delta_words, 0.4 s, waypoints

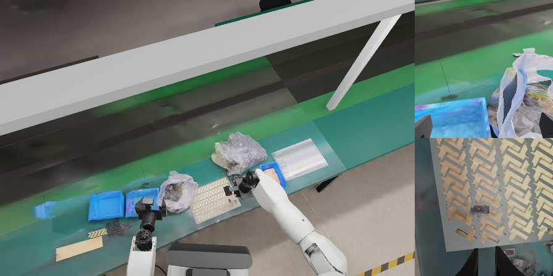R 167 1373 444, -31 95 -8, -28 -1 96, 14. L -231 1256 384, 3 38 92, 100 1 -3, 89. Camera 1430, 1 87 49, 100 -1 0

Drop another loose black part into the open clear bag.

R right 51 away 22 tipnear 1 ccw 1 tipleft 3 open 1 L up 2 away 1
